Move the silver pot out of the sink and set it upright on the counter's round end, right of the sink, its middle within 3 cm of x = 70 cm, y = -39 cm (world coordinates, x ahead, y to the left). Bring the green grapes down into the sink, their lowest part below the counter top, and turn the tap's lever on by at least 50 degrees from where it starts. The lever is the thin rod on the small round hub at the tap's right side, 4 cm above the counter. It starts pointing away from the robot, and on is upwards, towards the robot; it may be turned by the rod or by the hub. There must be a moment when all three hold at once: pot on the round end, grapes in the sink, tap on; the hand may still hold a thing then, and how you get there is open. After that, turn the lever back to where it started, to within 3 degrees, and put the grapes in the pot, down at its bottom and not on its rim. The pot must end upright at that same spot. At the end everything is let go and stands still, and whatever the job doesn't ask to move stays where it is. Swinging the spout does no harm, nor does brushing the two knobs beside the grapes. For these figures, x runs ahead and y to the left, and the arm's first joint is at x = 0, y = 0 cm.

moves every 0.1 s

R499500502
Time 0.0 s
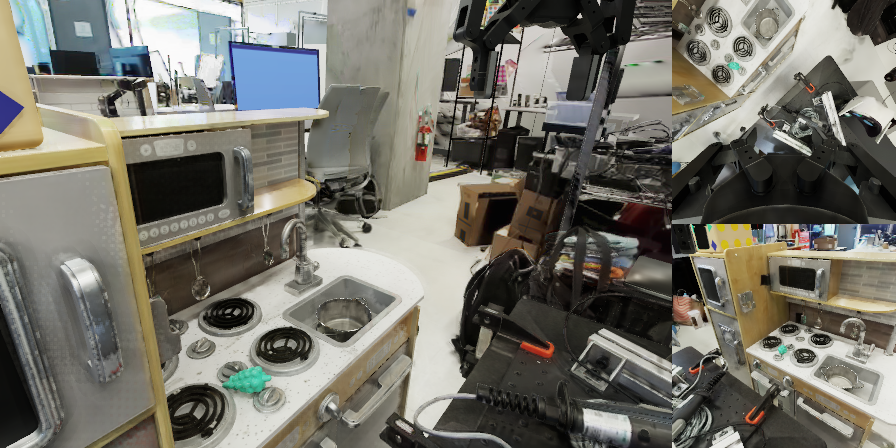C521 R546503338502600496599499514085

R496501508500497500500
R492502517499494501500
R487504527499491502500
R483506536498488502500
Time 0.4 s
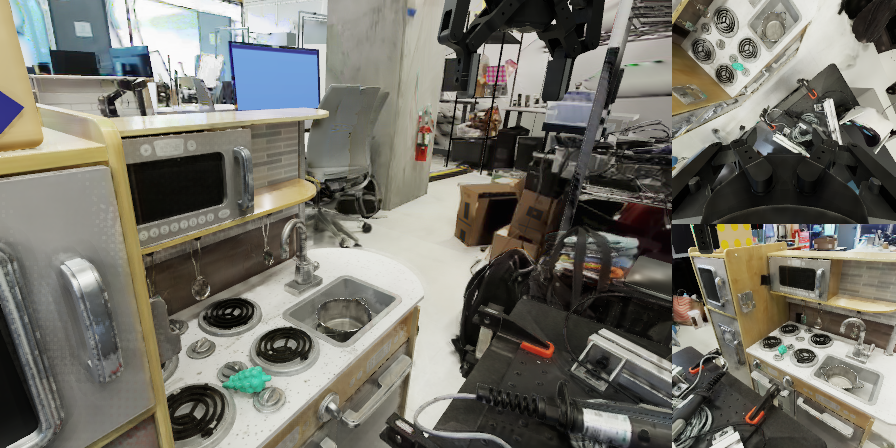C521 R542504345500600495598501522085

R479509544499485503500
R477513552498483503500
R475518559499481504500
R474524566498479504500
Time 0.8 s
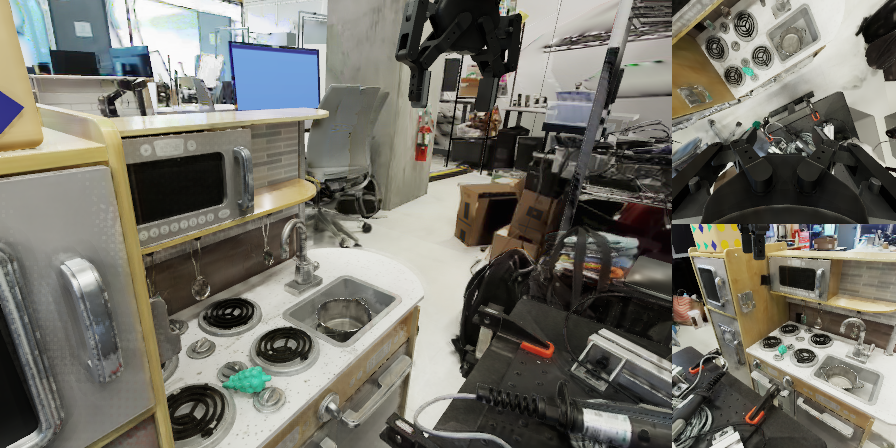C521 R534508364498600494590505542085

R473531571499477505500
R473539575498476505500
R474547576499475506500
R475555578499474506500
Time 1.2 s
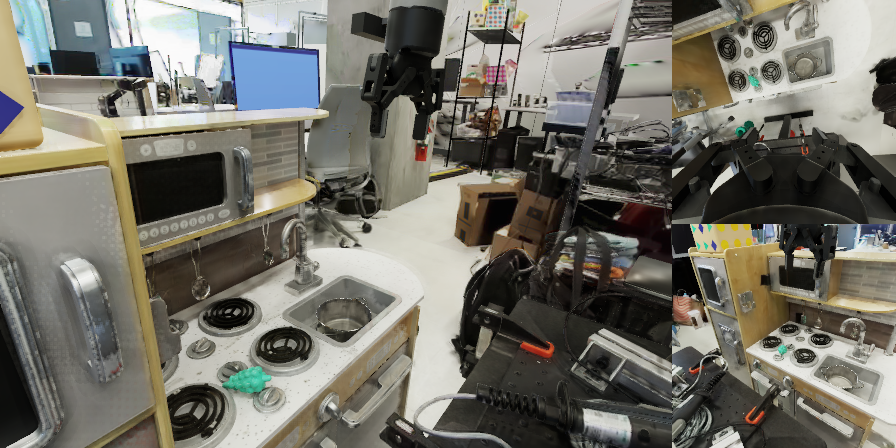C521 R524522391493599491573511567085

R478563577500474507500
R480570575500474507500
R484577571501474507500
R486583567501474507500
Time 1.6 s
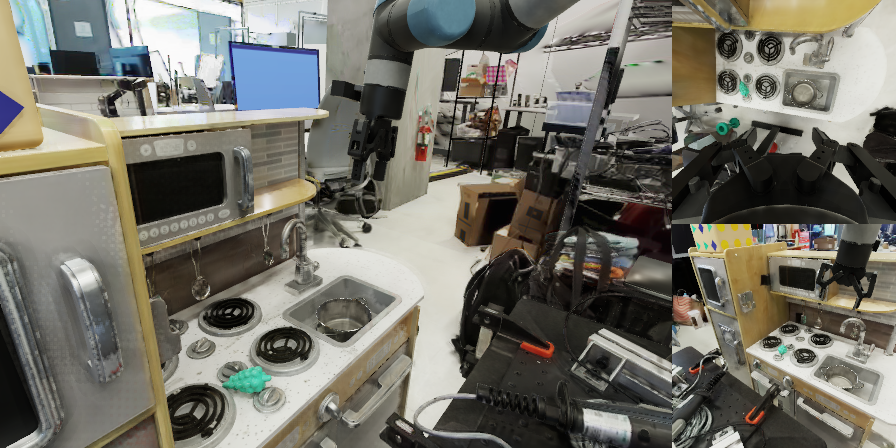C521 R517547417488599489546516587085

R490586561502474507500
R493588554502475507500
R496588547502476506500
R498587540502478506500
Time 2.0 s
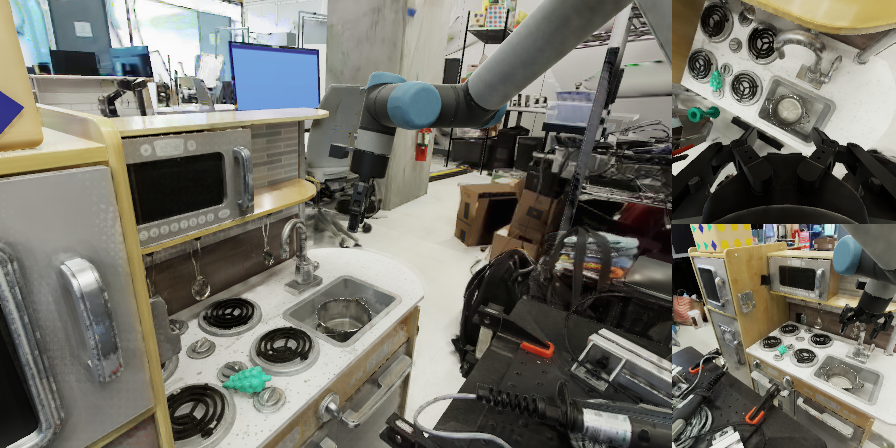C521 R514578437483598487515515598085

R500583533502480506500
R502578525502482506500
R504571519502484505500
R504562514502486504500
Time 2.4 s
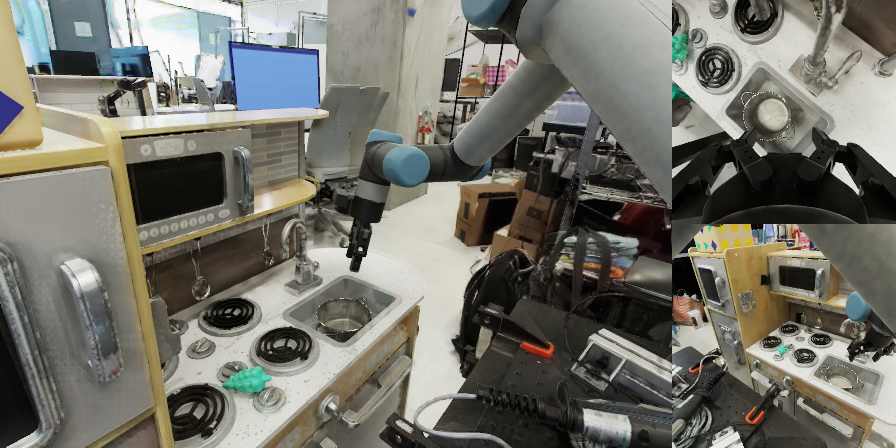C521 R514604446479597486492512599085

R504550510501489503500
R503538507501492502500
R503524503500496502500
R502512501
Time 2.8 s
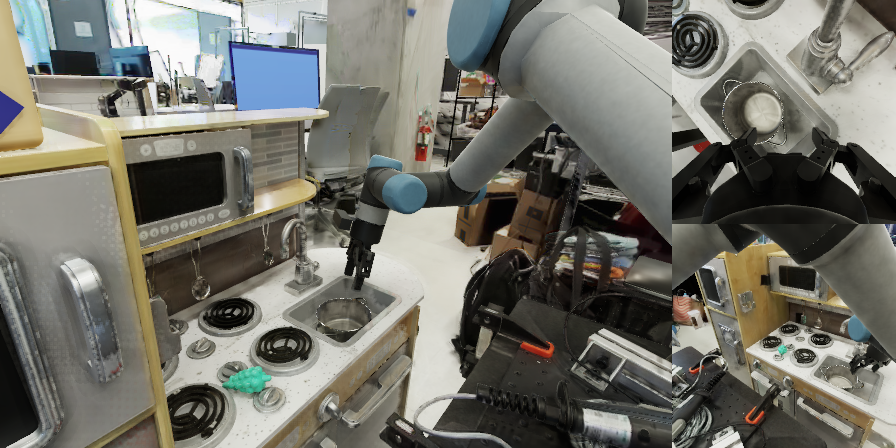C521 R514616449478596486483510598085

R502505499
R502503499
R502503498
R502503498
R501503498
R501503498
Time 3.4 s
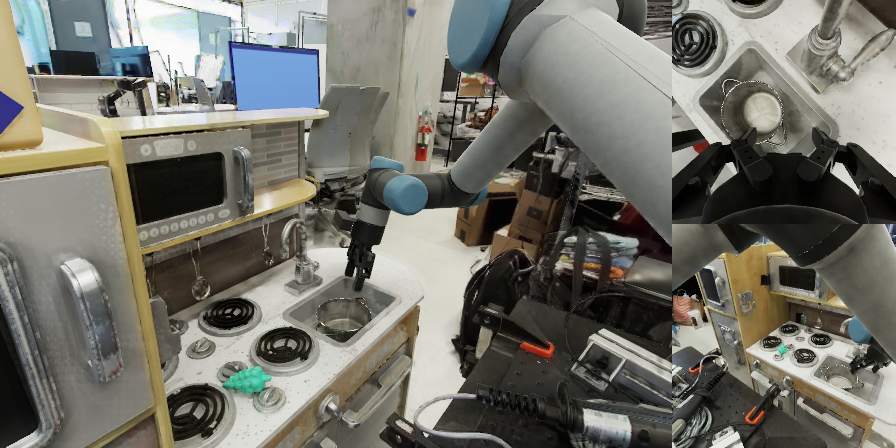C521 R515617449477596486483510598085

R501502499
hold
hold
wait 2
R494501498500498500460
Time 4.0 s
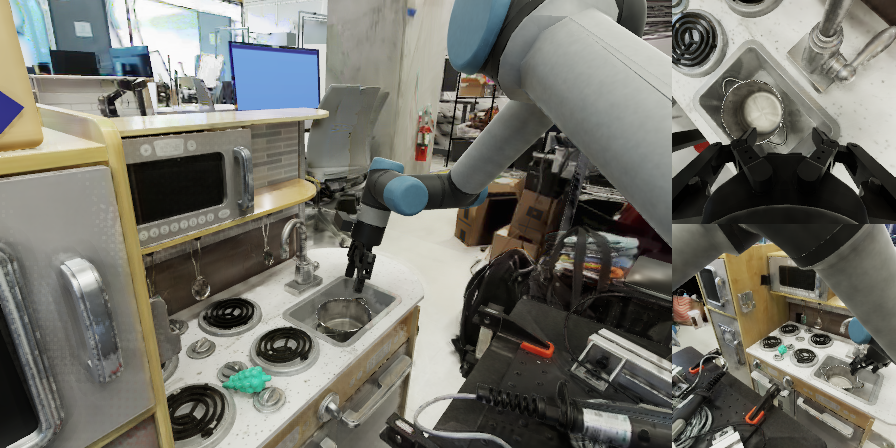C521 R515617449477596485483511598084

R489502496500496500460
R486505495500495500460
R487507495500496500464
R489511496500498499480
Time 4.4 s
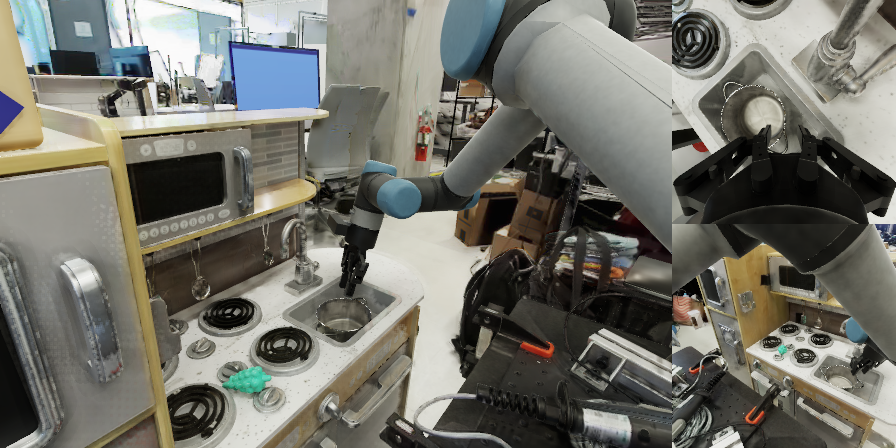C521 R511619447478596484478511597036

R491512497501499499490
R494514498
R495514498
R495516497
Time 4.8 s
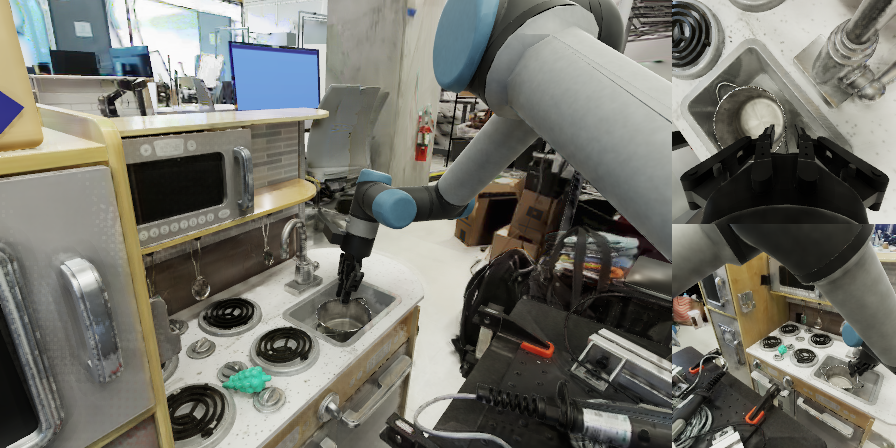C521 R509624446479597485478511597032

R494515498
R494515498
R495514498
R496511499
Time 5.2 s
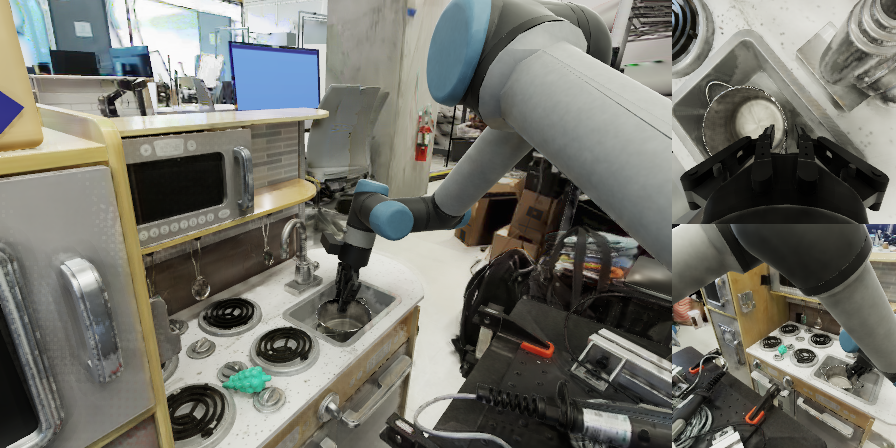C521 R508630445479597484478511597032

R496506500
R497502501
R497501500
R498500501500500500469
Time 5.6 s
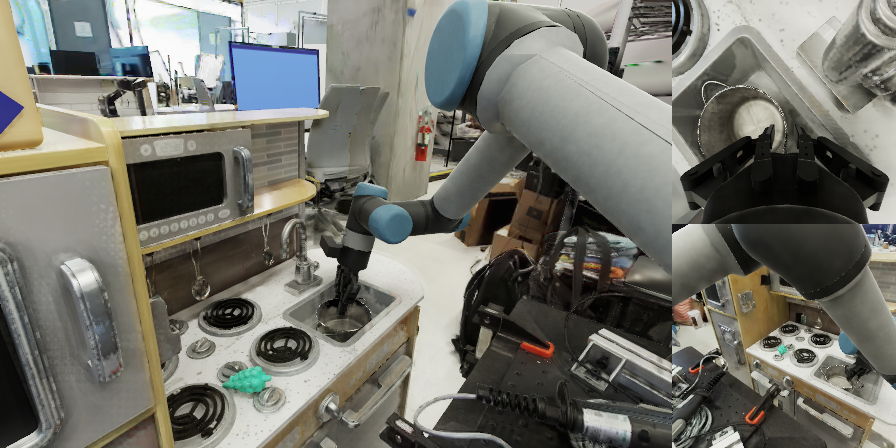C521 R508631445479597484478511597031

R498499501500500500469
R498498501500500500471
R498498501500500500486
R499498501500500500494
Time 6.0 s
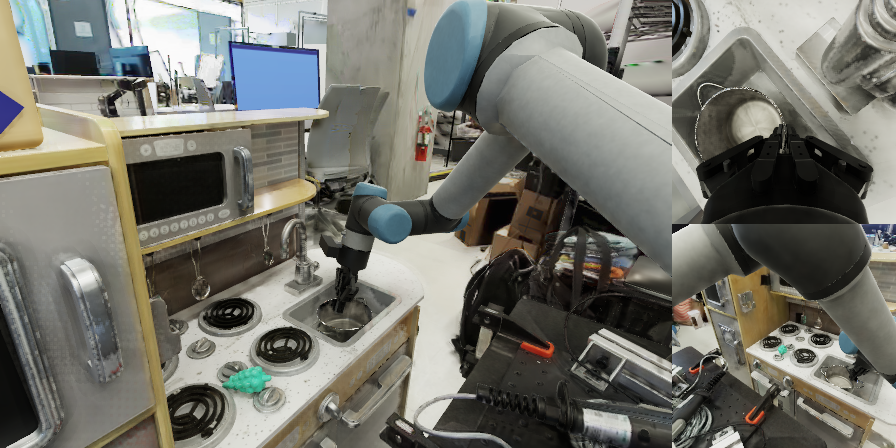C521 R507631445479596484478511597006

R499498500500500500494
R499497500500500500494
R499496500
R500491500
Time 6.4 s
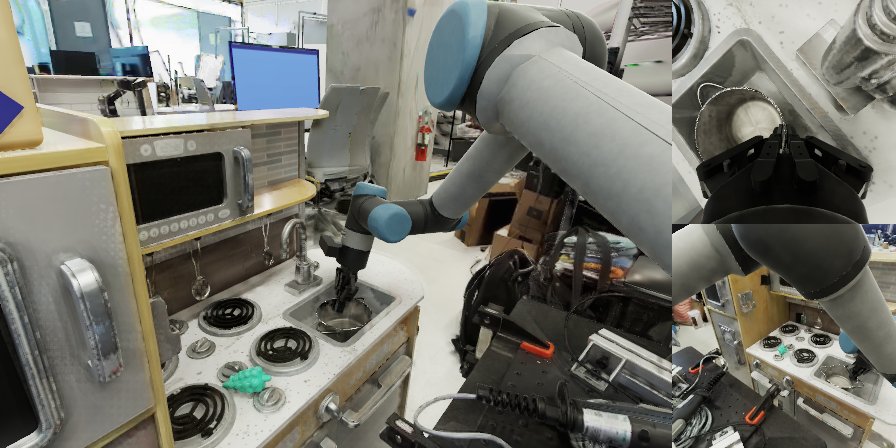C521 R507631445479596484478511597006

R500487501
R500474501
R500465502
R506456509
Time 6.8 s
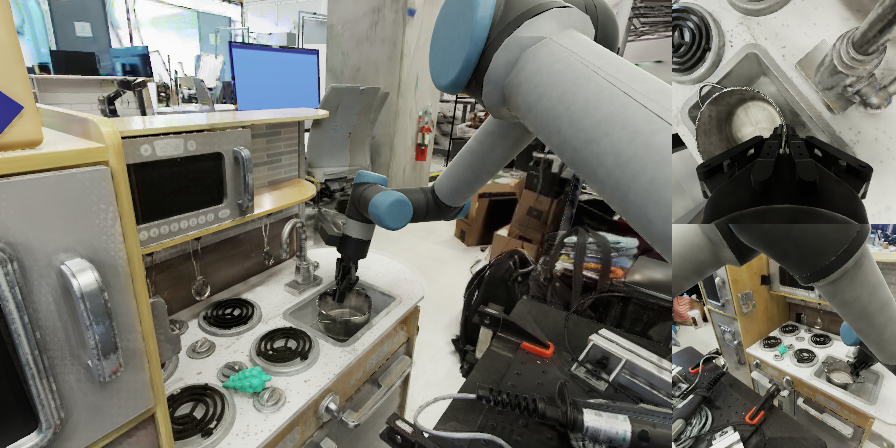C521 R507623445479596484478511597006

R511456516
R517456525
R519456529
R514470522
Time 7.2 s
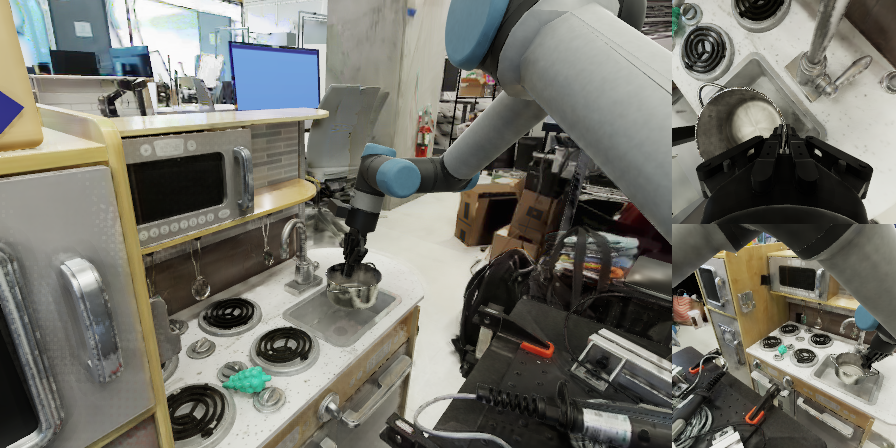C521 R512609452479596484478512597006

R507484511
R501496503
R501496502
R501497502
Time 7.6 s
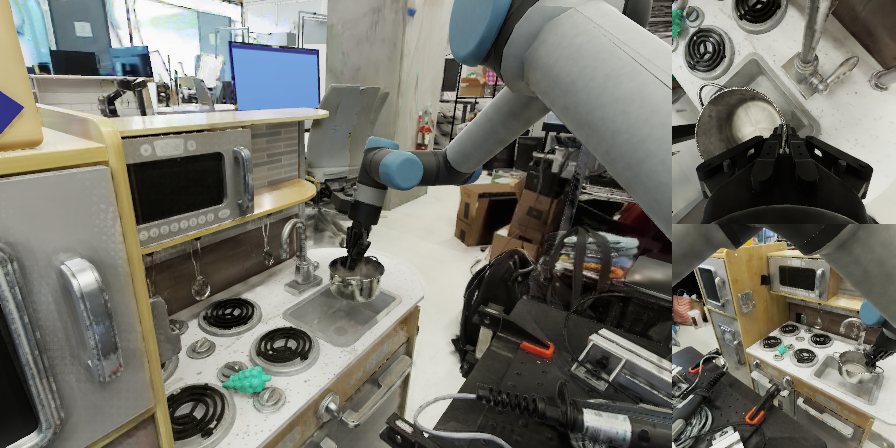C521 R513607454479596484478511597006

R501498501
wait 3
R501500504500499500494
R504502514500497500494
R509504527501494500494
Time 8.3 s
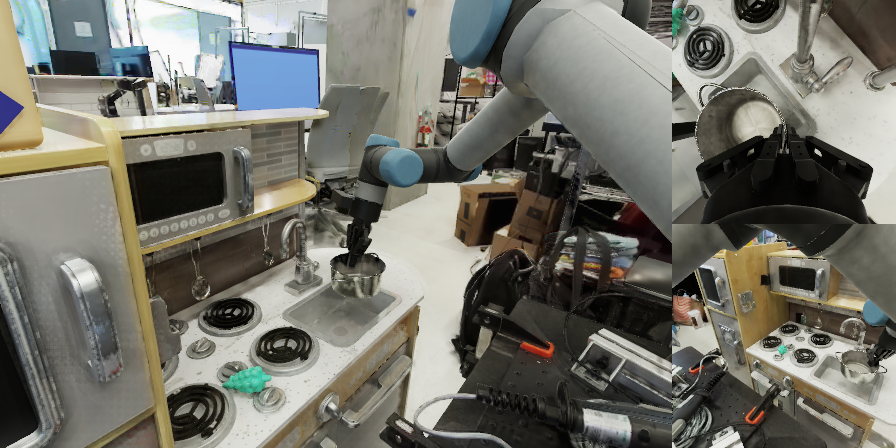C521 R514606457479597484476511596006

R514508538500492500494
R519510545500489500494
R523512548499488500494
R526513546500487500494
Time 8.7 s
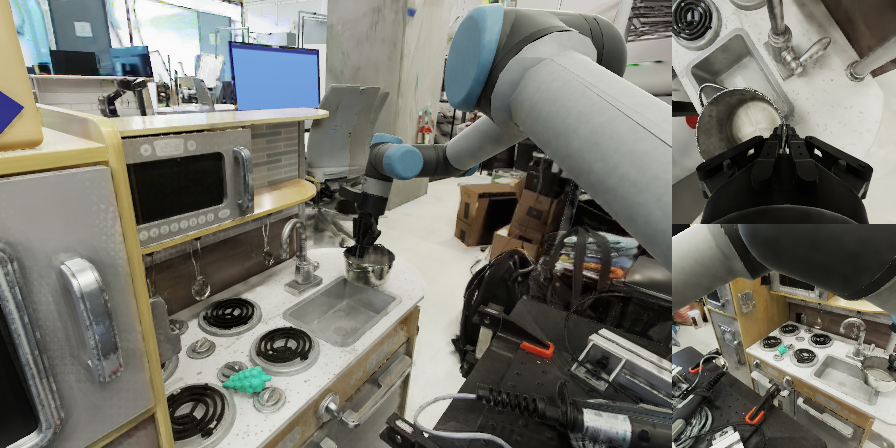C521 R521607474481597482463510592006

R527512542499487500494
R527512534499488500494
R525510526499490500494
R521510517499492500494
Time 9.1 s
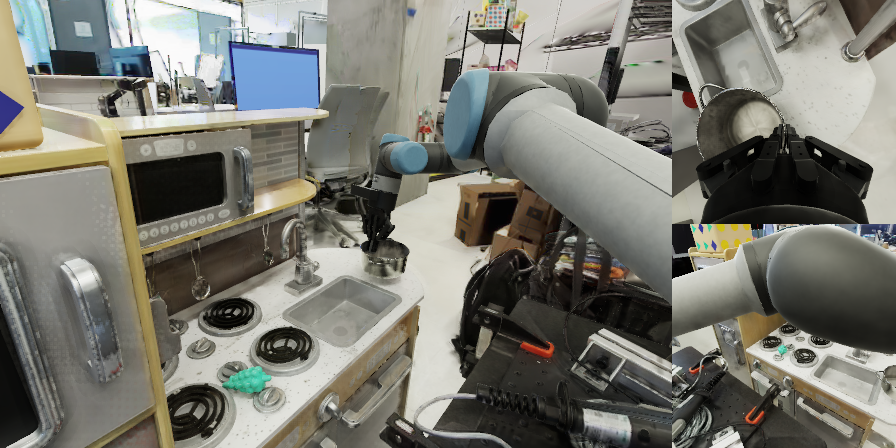C521 R530609486484597479450510586006

R514508510499495500494
R506507503
R501506500
R500506498
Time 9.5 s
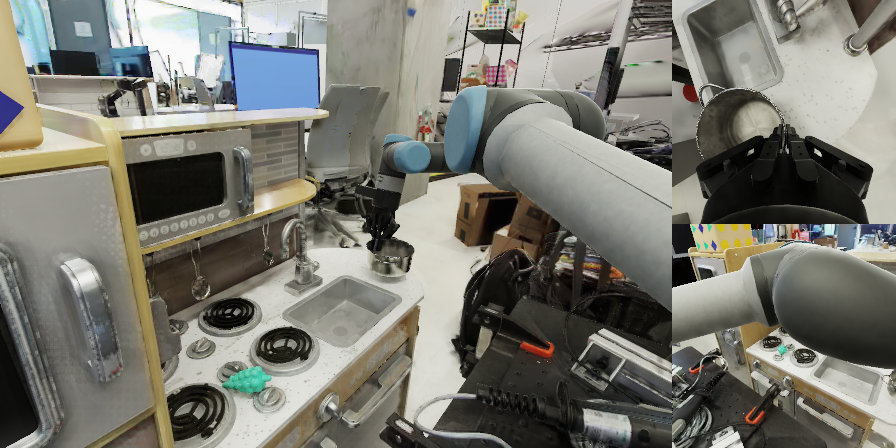C521 R533610488484596479448510585006

R500506498
R500505498
R500503499
R500503499
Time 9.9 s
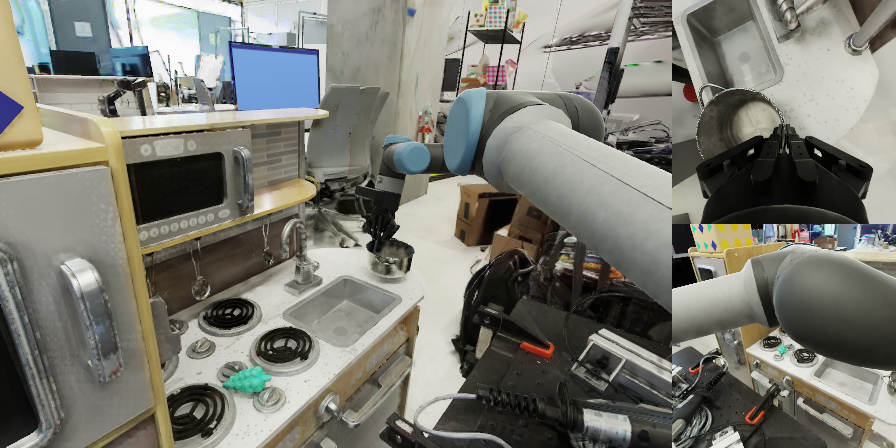C521 R533611488485596478448511584006

R500503499
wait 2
R500504499
R500508499
R500509499
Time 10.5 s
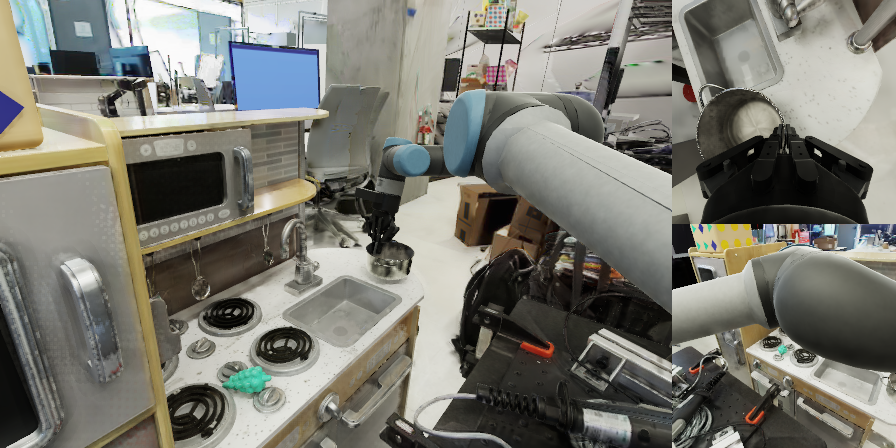C521 R533612488485596478448511584006

R500508500
R500505500
R500504500
R500502500500500500526
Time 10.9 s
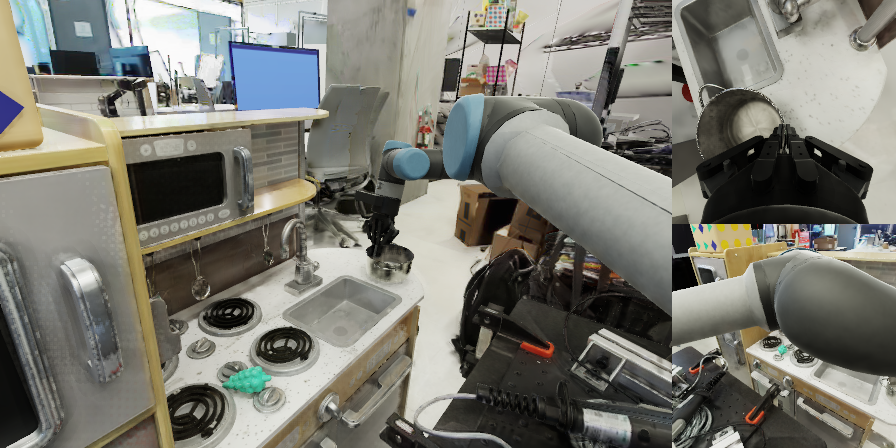C521 R533614488485596478448511584006

R500501500500500500526
R500501500500500500526
R500501500500500500514
hold
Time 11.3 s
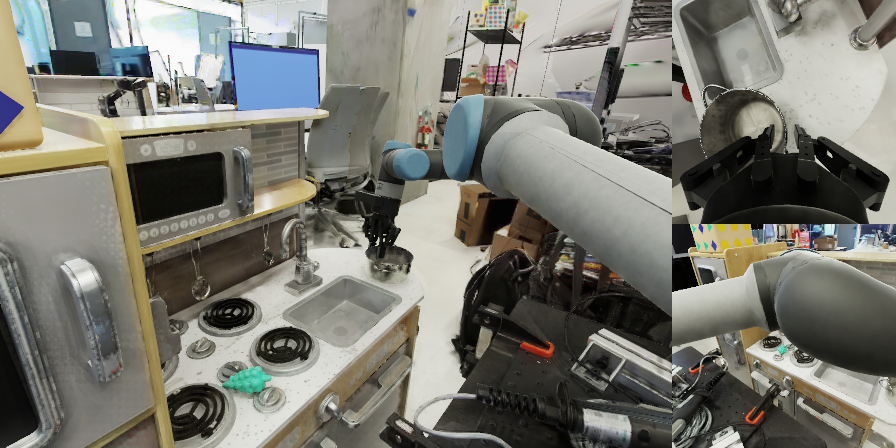C521 R533614488485596478448511584032

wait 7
R501494501
R502488502
R507472498501502500500
R512458495502504499500
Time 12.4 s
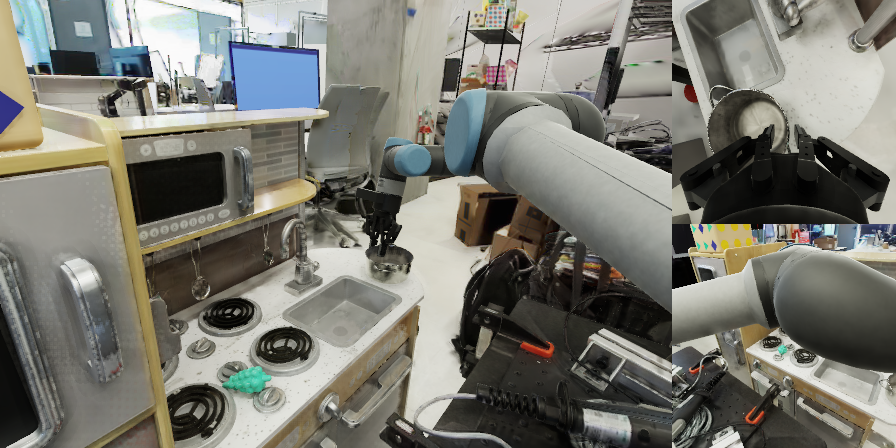C521 R534610487484596478449511585032

R518452481503507499509
R521456471503510498509
R523461462503512499514
R523461463504513498507
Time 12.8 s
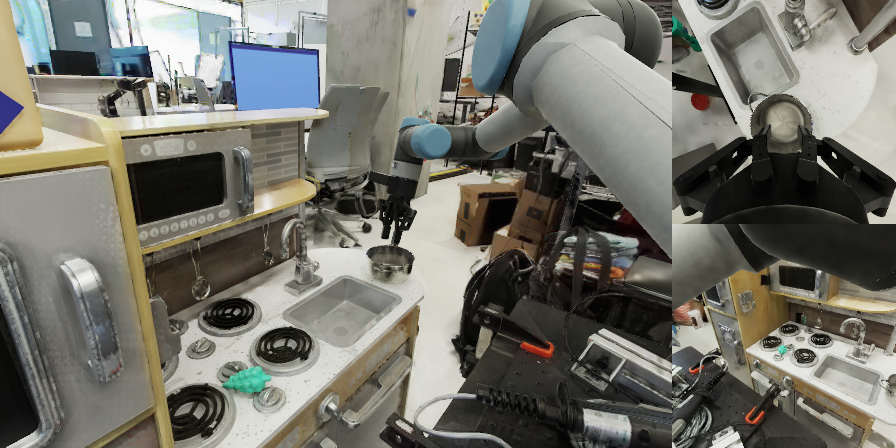C521 R541596476484597483459509591045

R523462462504512499512
R523462461504512498507
R523462462504512499512
R523463461503512498506
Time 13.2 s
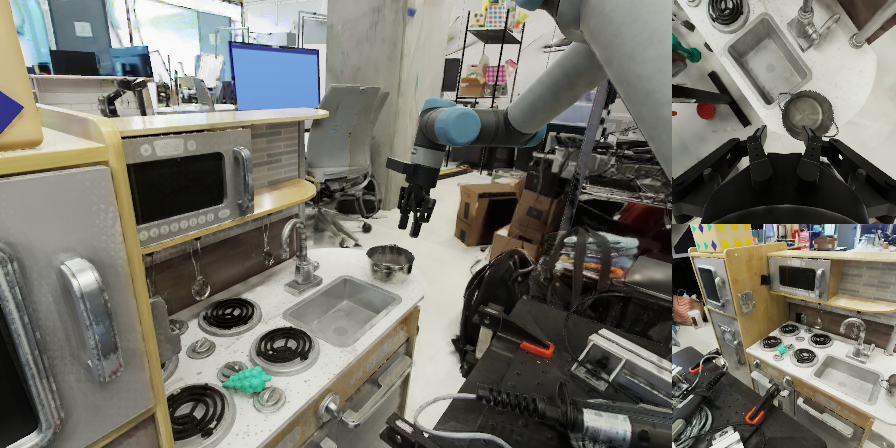C521 R549585462484598489473506596057

R515475476502508499506
R507487489501504499500
R501496501
R500497500
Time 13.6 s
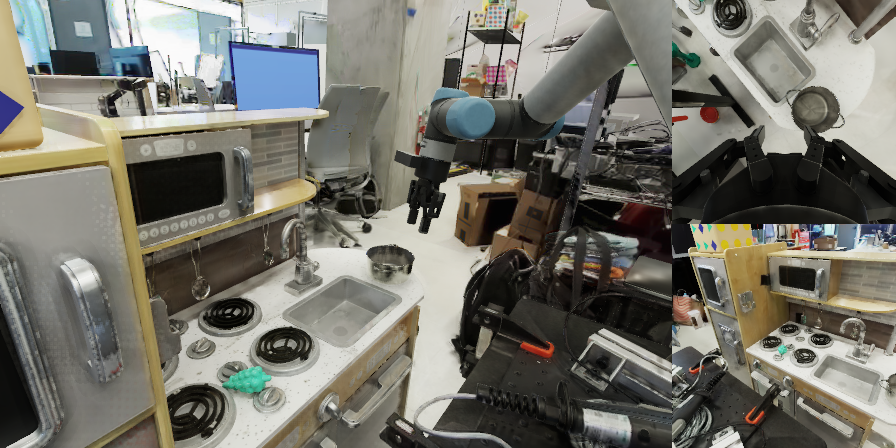C521 R552580458484598491479505598061

R500497500
R500497500
R500498500
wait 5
R492502496
